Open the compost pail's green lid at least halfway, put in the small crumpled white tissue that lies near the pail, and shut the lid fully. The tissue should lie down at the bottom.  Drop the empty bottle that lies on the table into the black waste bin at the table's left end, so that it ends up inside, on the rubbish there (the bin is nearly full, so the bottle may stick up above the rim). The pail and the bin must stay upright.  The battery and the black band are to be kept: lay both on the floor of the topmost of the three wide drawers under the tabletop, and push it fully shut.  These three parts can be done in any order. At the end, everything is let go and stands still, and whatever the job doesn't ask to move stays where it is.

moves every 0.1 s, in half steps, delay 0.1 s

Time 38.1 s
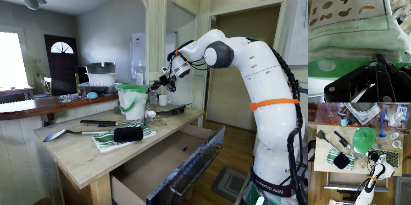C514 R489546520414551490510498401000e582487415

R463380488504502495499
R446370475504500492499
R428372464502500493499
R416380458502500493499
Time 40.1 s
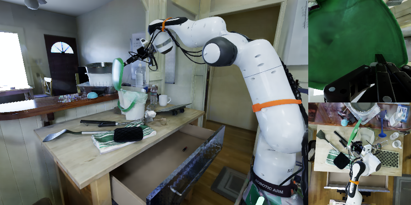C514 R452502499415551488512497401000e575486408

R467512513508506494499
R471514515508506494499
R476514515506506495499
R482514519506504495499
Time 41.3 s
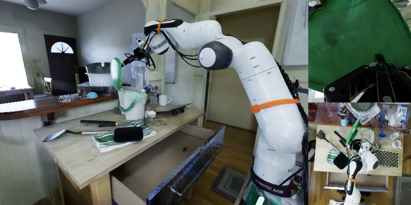C514 R447504500416553492509500400000e572489409

R503498498
hold
hold
hold
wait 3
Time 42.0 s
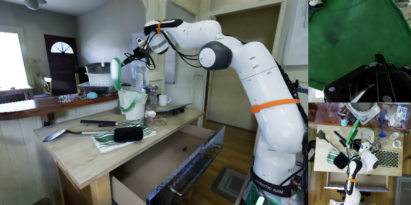C514 R447504500416553492509500400000e572489409

hold
R527510502499500496499
R550520507500502490499
R572528508499504486499
R584530504498504484499
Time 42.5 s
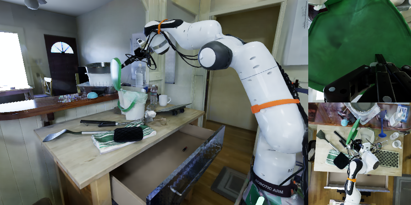C514 R450506502417556494508501400000e573488409

R589530498495502484499
R590532492494502482499
R590536487494500482514
R589540485494500482500
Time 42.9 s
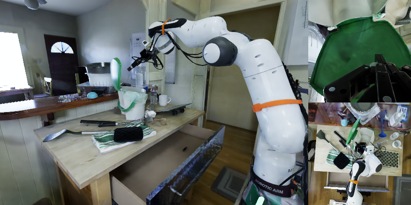C514 R463511507423564498503501400002e577484407

R587542482494500482509
R584546482493500480500
R581548478493500480506
R579550478493502480509
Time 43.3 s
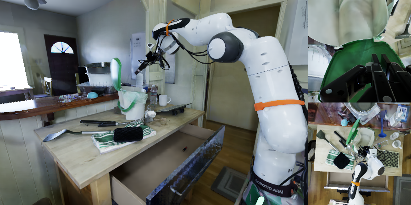C514 R473517508429570500501500400012e580482405

R576552478495502481518
R574554479495502481512
R571554478495502481521
R571554481495502481513
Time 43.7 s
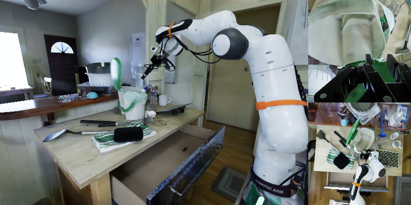C514 R484525509437578501498500400032e583479403

R570556482495504481523
R566556485497504482514
R563560487497504482521
R560560492498504484516
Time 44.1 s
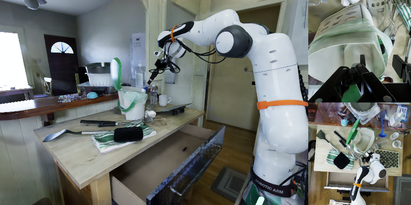C514 R495534509446584501496499400053e586478401

R552564499498504484515
R547568502498504484507
R536570508498506484510
R529574515499506486500
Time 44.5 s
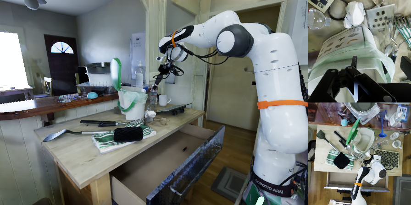C514 R504545510455589501493498400073e586478401

R517580525501504484500
R507584532501504484500
R499588536500504487500
R493588538502504489500
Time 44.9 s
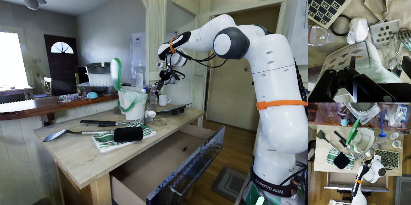C514 R506554512461592502491498400076e584479403

R491586537500502490500
R485584536500502493500
R478584534501502494500
R471582532
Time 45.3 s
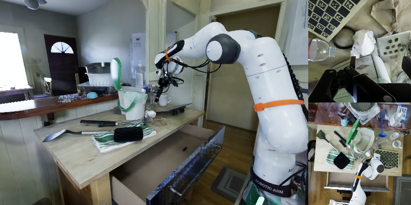C514 R507567515467594503489499401076e578483406

R465584527
R463580523
R467558520
R469552519
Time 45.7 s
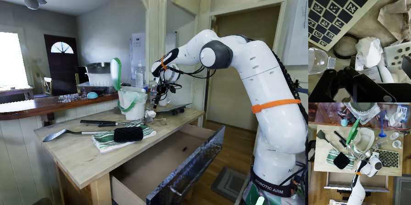C514 R504581517470595504488500401076e573488409

R469544519498498507500
R469540516498498507500
R472536516499498506500
R474534515499496506500
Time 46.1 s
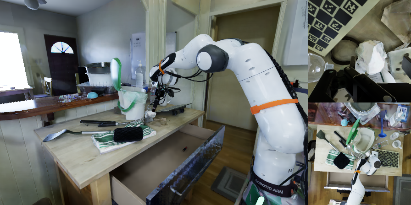C514 R502586518470595504488500401076e571490411

R475530514498496507500
R475526514498498507500
R476524515499498508500
R478524514499498508500
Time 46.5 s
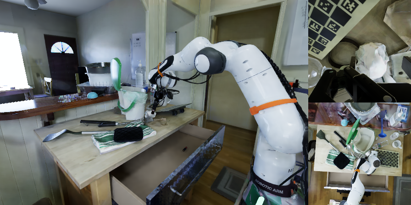C514 R501590518471596504488500401076e569492412

R477524513499496508500
R478520511499496508500
R481514512499496508500
R482510513498496507500
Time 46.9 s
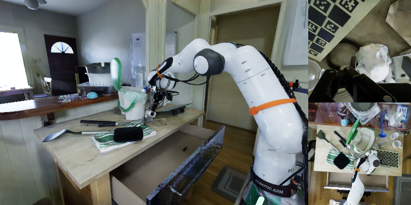C514 R500592518471596504487500401076e569493413

R484506512498496507500
R484506512498496507500
R489506508498496507500
R494506505
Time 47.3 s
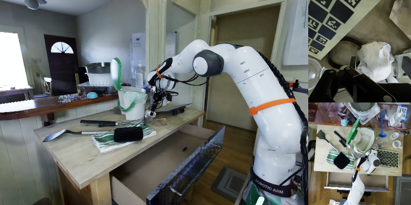C514 R498593519469595504488500401076e568494414

R496502501
R498500497
R498496494
R500496493
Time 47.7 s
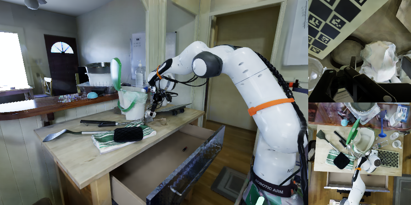C514 R498593520467594503489500401076e568496415

R502498493
R504498495
R505498496
R503498498
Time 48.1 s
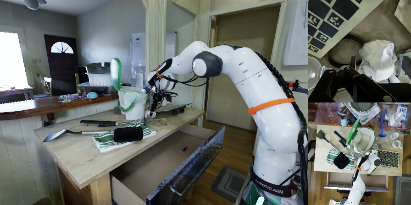C514 R497593520467594502490499401076e568496415

R503498498
R503498498
R503498498502502499460
R503498498502502499460
R503498498502502499460
R503498498502502499460
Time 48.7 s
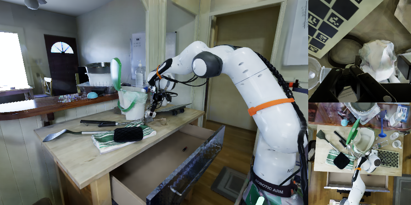C514 R497593520467594502490499401055e568496415

R503498498502502499460
R502498496500502500460
R503500498500502500463
R506502498499502498468
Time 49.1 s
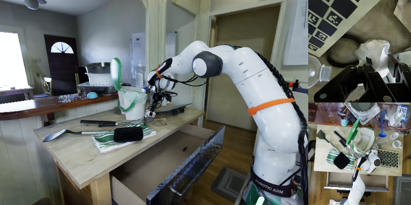C514 R497593520467594503490499401032e568495415

R504504499499502498468
R504502499500502500468
hold
hold
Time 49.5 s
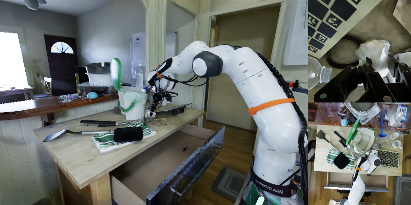C514 R498593520467594502489499401032e568495415

hold
hold
R511472502
R525442503
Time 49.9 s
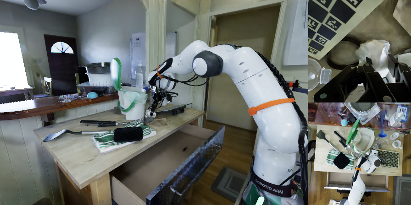C514 R498593519467594502489499401032e569494414

R537408499506496498490
R548384494510492497490
R550370477520482497490
R544368459528474497490
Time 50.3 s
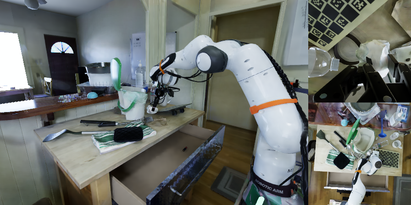C514 R503579521468594508490505401031e574488410

R535374446535468496490
R528382441540464497490
R516392448542458496490
R509400456541456494490
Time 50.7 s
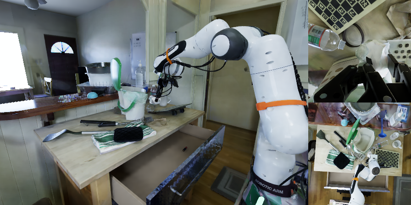C514 R507563516468593519503521402031e583479401

R493408475537452489490
R480414493533452487490
R461426515531450484490
R446434531527450482490
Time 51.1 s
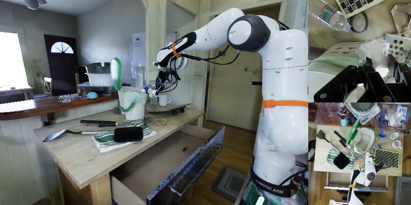C514 R505548511466590528527537411031e591474395

R432444546521452479490
R424452555519454475490
R420462566515456474490
R417470573514456472490
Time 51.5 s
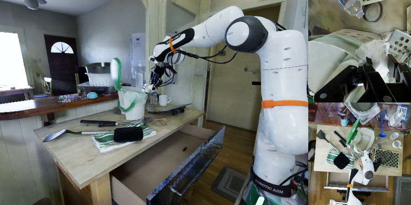C514 R498541513466590529545542422031e588475396

R415480577514456472490
R412484576514454472490
R409496572514450472490
R408506567514448472490
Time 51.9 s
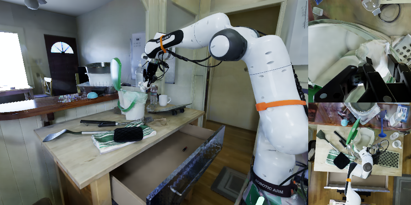C514 R487537520472592528568540438031e576483404

R412524559515448474490
R415536554518446474490
R424552545518446474490
R432560539518446474490
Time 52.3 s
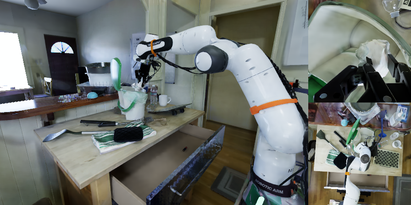C514 R477540524475592529583536457031e568493411

R437566533517448477490
R443570531516448478490
R449572529514450479490
R452572529515452481490
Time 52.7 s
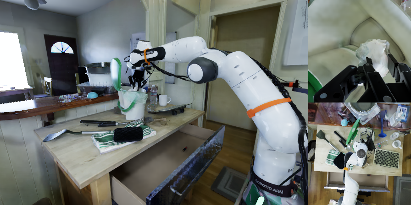C514 R468550526478593530594528482031e562502416

R460576530512458483490
R466580528511462484490
R477584530508470487490
R485584529506474491490
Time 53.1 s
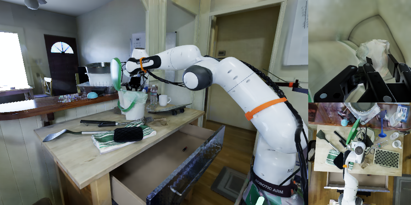C514 R463561526481593530598519501031e558509418

R491562527504482495490
R495554526502486496490
R498546524500490497490
R499544521500490497490
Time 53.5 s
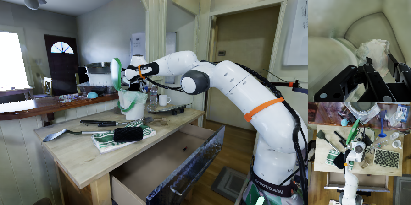C514 R463571527483594529598515509031e557514420

R497540520500490497490
R497536520500492497490
R496532518502492499490
R496528521500492500490
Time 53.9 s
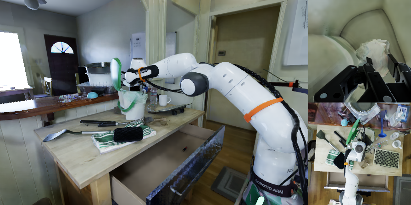C514 R463576528484595528599513511031e556516421

R496528521500492500490
R497528520500494500490
R497528520500494500490
R495522519500494500490
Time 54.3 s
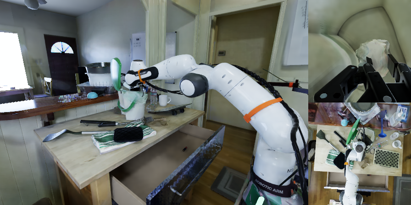C514 R464579528485595527599512512031e556517421

R495516519501494502522
R495510519501494502523
R495508519501494502523
R495506519501496502516
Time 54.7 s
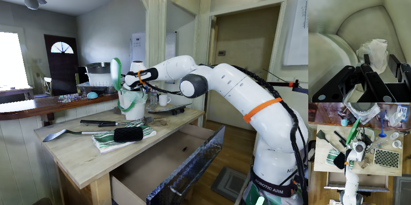C514 R464581528485595527599512513046e556518422

R495508519501496502507
R496506518
R495498514
R493490508
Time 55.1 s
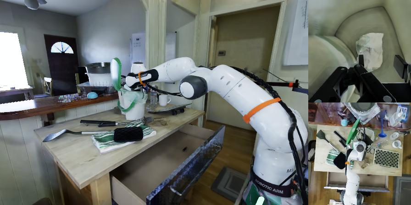C514 R464583529485595527598512514053e556520423

R494486502
R496488498
R498494494
R502498493
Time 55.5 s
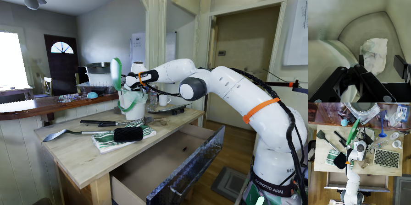C514 R463581531483595528598513515053e556521424

R504502495
R504504495
R503502498
hold
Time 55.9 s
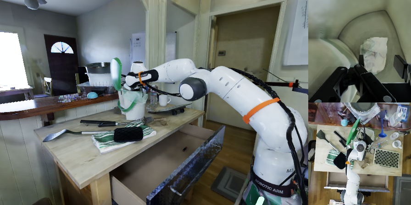C514 R463581530484595527598513515053e556521424

hold
R498458497502500503500
R495416496506502505500
R497372490510502513500
R503342480512500519500
R524340459515498529500
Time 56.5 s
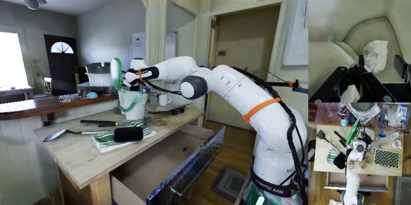C514 R461571531480593531598515516053e557517423

R548356438516494538500
R570378410517490542500e632280380
R591402376514486542500e655288370
R597484373501490524505e633334391
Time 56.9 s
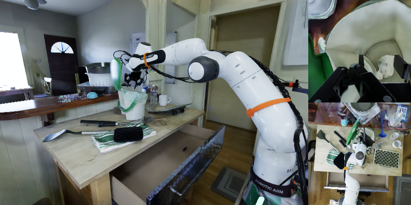C514 R459540532462581544592531522053e564500415

R590552387492492513505e607380416
R579594405487494502500
R564564396494496502500
R546490385504494509500
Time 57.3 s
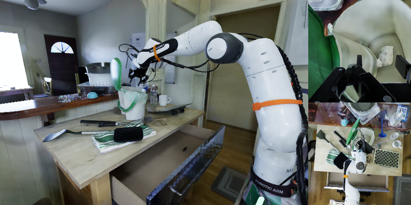C514 R467538521455578543589537526058e577484405

R532432360509494508505
R531432379506496505505
R529428370507500502500
R527434369507502500505
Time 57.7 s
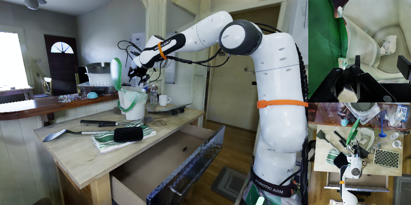C514 R468529505452576544587537531063e585476396

R523434362506502498505
R498430366506506501507
R478428379504512502500
R459438413504516505500
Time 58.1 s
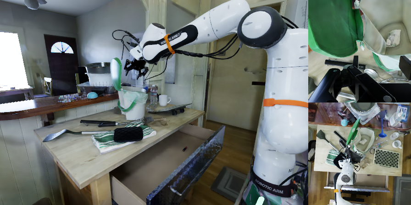C514 R466519489453574548588534533070e591472388

R445452444500518507500
R436464488499518508500
R431472522499518508500
R434488558499516508500
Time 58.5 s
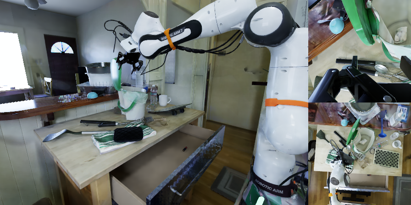C514 R459511479454572552589535529072e591472386

R438500580498512507500
R456506588496514511500
R474506592492516516500
R497504572490520523500
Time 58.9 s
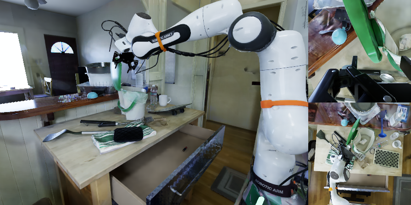C514 R453511490456571555590538523072e583475391

R515500554486522528500
R531502537485524534500
R543506530483526538500
R559520528481528542500
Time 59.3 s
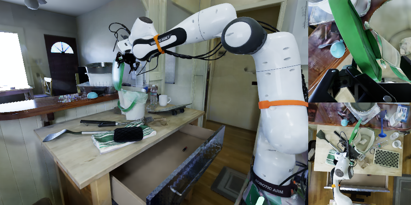C514 R455511498455569557588547513072e581477394

R574530524478530544500
R579536518478528544500
R578538514477528543500
R576544508473528541500
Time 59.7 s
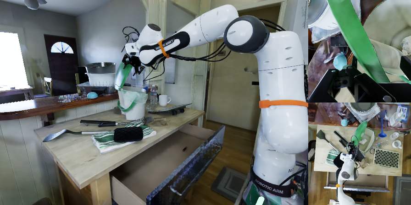C514 R464515506451564559577564495072e585475394

R574548504470528540500
R568552504469528539500
R562554503471530537500
R556554501471530535500
